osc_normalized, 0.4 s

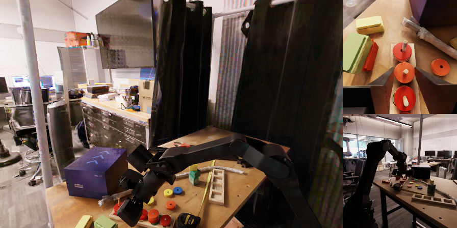R 530 143 39, 56 18 -81, 31 -95 0, 34. Camera 158 447 480, 54 -80 -25, -83 -56 -1

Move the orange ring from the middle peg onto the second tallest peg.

[-0.001, 0.000, -0.031, 0.000, 0.000, 0.000, 0.26]
